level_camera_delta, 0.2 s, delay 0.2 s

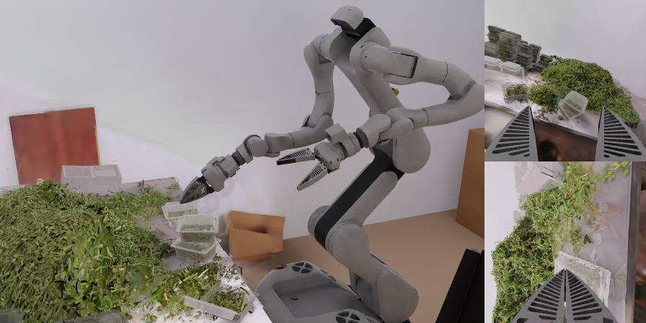R -218 813 1815, -80 54 -27, 51 84 18, 0. L 146 616 1572, -88 34 -32, -43 -31 85, 119. Camera 884, 0 34 94, 100 0 0

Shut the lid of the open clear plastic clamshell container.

R513477488498497504532 L492507495489504501485
